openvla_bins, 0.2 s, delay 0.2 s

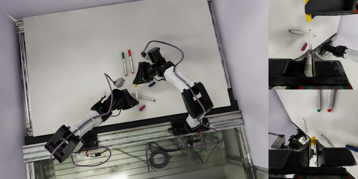R 9 -43 1341, -74 18 64, 67 8 74, 13. L 9 65 1319, 67 -28 69, 66 -19 -72, 9. Camera 1390, 0 -17 -99

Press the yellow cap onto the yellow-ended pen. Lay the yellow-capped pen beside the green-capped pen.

125 131 127 128 127 125 0 125 124 129 128 127 124 0
